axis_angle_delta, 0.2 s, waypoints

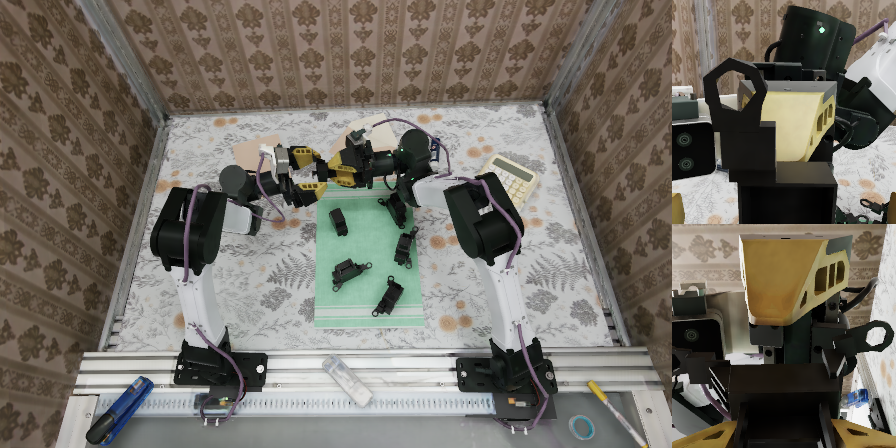R 404 61 181, -19 98 6, -3 6 -100, 31. L 397 94 187, 22 -97 13, -98 -21 3, 77. Camera -146 -2 943, 47 6 -88, 3 -100 -5

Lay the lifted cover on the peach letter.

right gripper: 0.0
left position: 0.1 -0.1 -0.1; rotation: -0.18 -0.69 0.70 0.2; gripper: 7.8
